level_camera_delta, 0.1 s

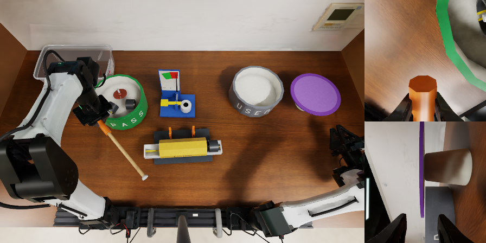R 584 699 262, -26 0 97, -1 100 0, 30. L -291 634 266, -10 99 -13, 73 16 66, 19. Camera 785, 0 92 39, 100 0 0

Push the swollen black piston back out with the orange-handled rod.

R500500500500500500501 L544495514500527494487
